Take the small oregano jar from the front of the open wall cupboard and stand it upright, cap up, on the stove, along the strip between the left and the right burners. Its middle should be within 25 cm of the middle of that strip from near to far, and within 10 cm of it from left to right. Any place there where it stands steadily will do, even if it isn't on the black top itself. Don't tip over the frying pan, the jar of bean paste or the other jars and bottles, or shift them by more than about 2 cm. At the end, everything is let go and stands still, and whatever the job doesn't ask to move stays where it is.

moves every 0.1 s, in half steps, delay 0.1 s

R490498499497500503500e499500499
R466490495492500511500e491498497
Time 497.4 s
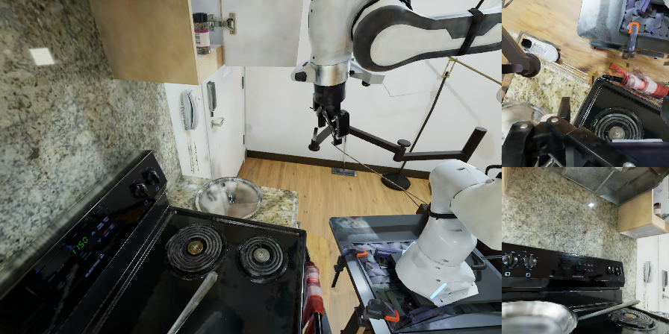C537 R553587396521597511523506403088e654525357

R426476492485500527500e480494492
R381456495475500543500e466492489
R343428508469502560500e452488486
R314398530468504572500e438486486
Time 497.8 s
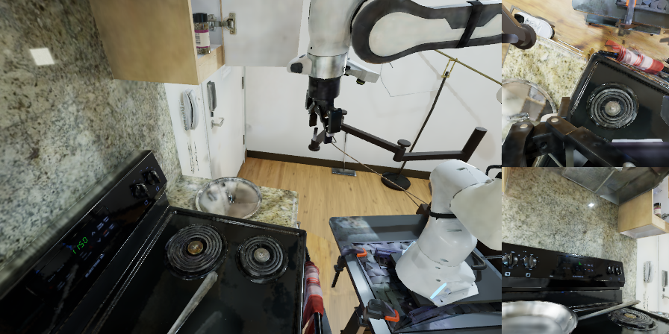C537 R543584393506600503522502402088e653525357

R297366556471506581500e426486489
R296336585478510588500e419488494
R306314615485516589500e415490501
R365366592492512562500e432492503
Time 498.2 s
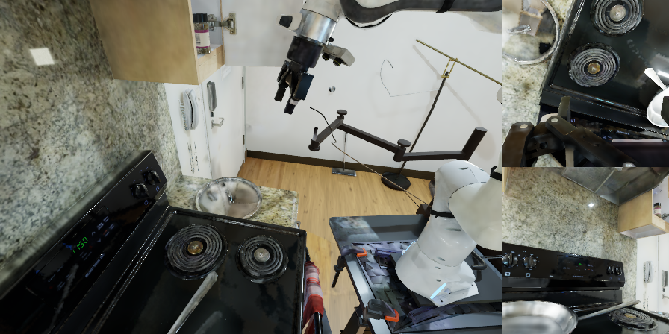C537 R514564401462592489518495402088e646524355

R385360609496514561500e435494509
R396350623499518564500e436496513
R407332644502524569500e437498516
R432342649503526562500e439500519
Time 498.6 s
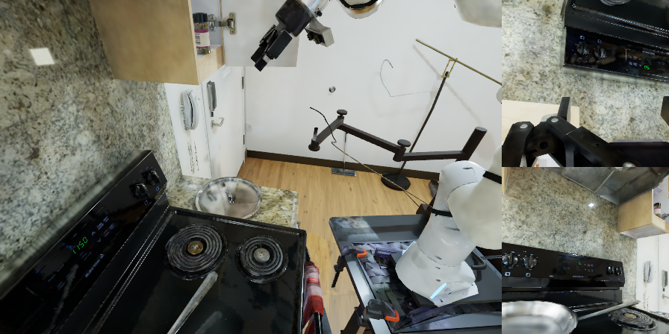C537 R497541417431572491509497400088e638523356

R453370631505522549500e448500519
R467412594506516534500e456502516
R475452554504508518500e469502512
R480478526504502510500
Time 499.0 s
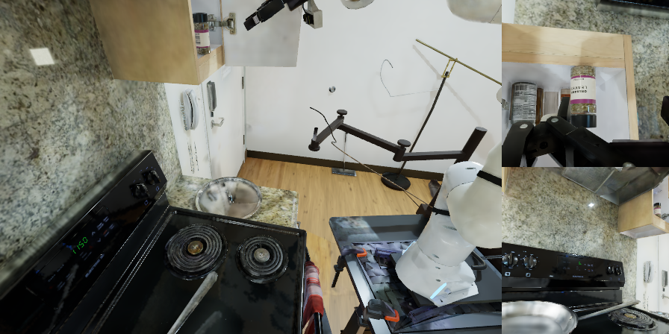C537 R492522435415552502497498400088e633523358

R483490511
R486494509
R489496506
R490496507
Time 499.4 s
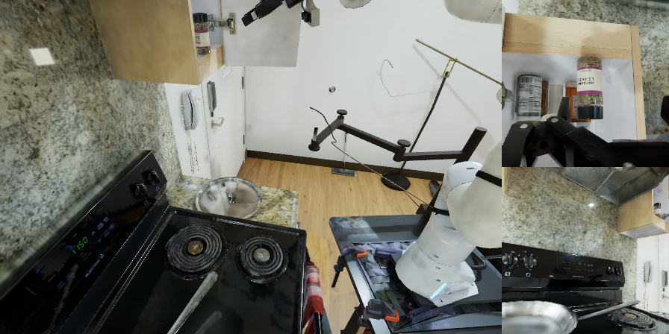C537 R490520436414550503496499400088e632523358

R492498506
R494500506
R496500504
hold
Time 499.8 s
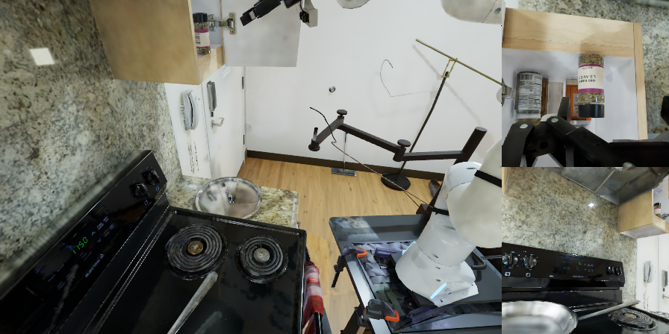C537 R489520437413550503497500400088e631523359

hold
hold
hold
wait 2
R487506502499500499468
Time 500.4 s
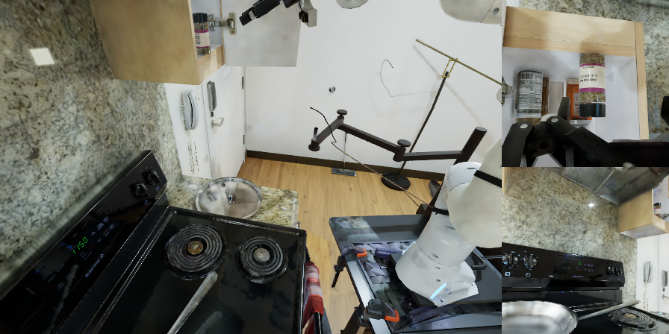C537 R489520437413550503497500400088e630523359

R470512505499500499468
R445522510499500499471
R422528516500500500482
R408530522500502500492
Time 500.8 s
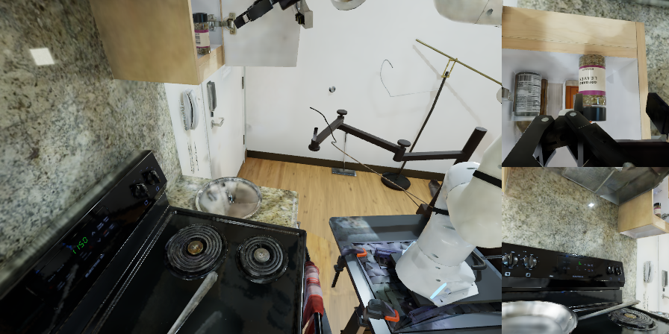C537 R485522438413550502497500400060e627523360

R401530524
R407524521
R411518516
R428510511
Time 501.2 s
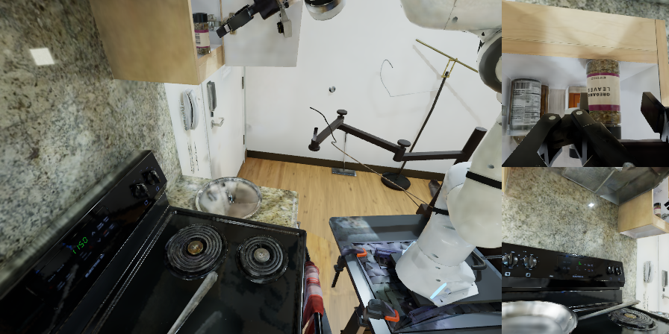C537 R473528441414550503497500400056e618525364

R439502505
R448496502
R452494498
R456494496
